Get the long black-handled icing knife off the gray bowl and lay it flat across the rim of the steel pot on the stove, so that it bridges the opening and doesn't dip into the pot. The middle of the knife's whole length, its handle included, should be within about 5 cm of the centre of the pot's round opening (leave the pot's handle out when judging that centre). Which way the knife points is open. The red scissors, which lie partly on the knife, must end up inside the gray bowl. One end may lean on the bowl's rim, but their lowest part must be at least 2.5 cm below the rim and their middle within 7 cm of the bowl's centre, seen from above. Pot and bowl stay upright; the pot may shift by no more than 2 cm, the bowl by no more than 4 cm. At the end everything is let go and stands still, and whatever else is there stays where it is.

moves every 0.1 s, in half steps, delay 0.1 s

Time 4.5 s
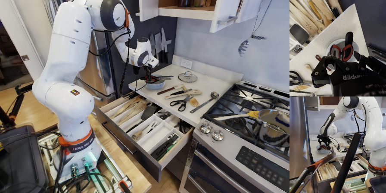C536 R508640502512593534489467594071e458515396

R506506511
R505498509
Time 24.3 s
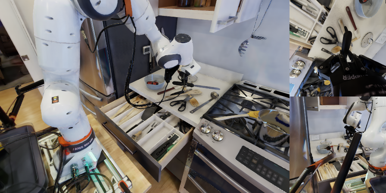C536 R565620438525590536518459589027e464502366

R587482350498520499490
R594482355498520499490
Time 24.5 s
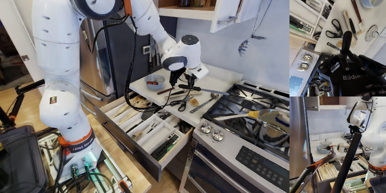C536 R572619426528590534523459588027e465502364

R602484360499520502490
R611488366499522502490
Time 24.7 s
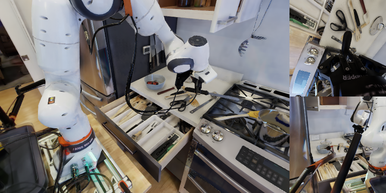C536 R579618415530590532529459587027e466502361

R623494373499522502490
R630502376500522500490
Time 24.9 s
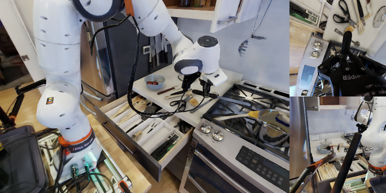C536 R589616402532590530536459584027e470503359

R641506387499524502490
R648508392499526502490
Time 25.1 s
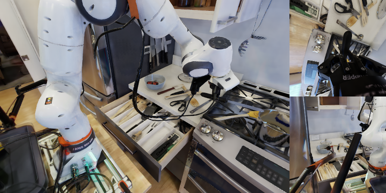C536 R598615393534590528541459581026e474506358

R660506405499528502490
R669506413497530501490
